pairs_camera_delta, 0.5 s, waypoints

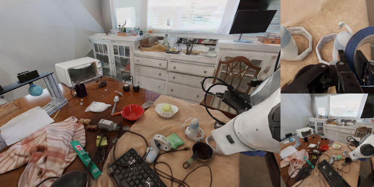R 345 152 468, 35 32 88, 85 28 -44, 19. Camera 555, -1 -85 -52

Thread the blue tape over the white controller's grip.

position x=-1 y=-11 z=+88 rotation rx=-1.2 ry=+0.4 rz=-0.3 grip=-19
